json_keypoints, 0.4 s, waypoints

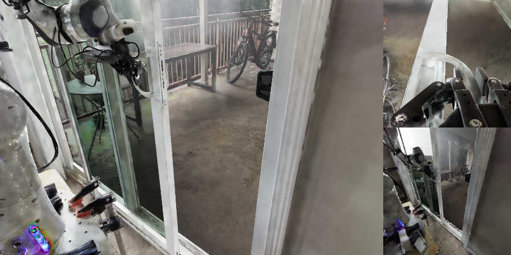R 451 246 241, 38 9 -92, -28 96 -3, 25. Camera 13 -566 508, 58 67 -46, 74 -67 -3
{"arm": {"points": [404.8, 235.2, 351.7, 457.3, 223.9, 242.1, 444.6, 267.3, 240.8]}}

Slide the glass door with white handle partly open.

{"arm": {"points": [417.9, 120.3, 351.2, 468.4, 114.9, 242.0, 464.2, 134.4, 240.9]}}
